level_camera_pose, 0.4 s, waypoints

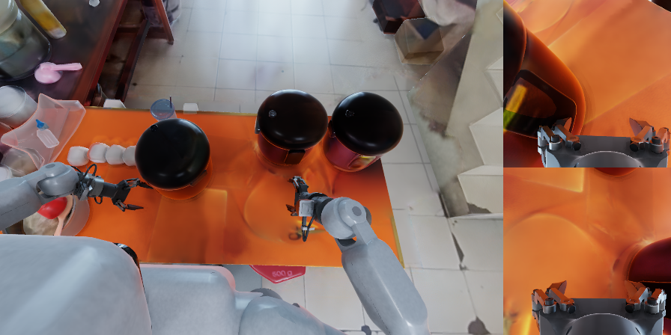R 151 789 225, -26 87 43, 4 -43 90, 88. L -391 874 225, 63 78 1, -47 39 -79, 88. Camera 931, 2 92 38, 100 -2 0
R538697306474587543504457590088 L402718306563578501453539421088

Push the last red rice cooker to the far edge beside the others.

R538697306474587543504457590089 L409716309565576506457542420089
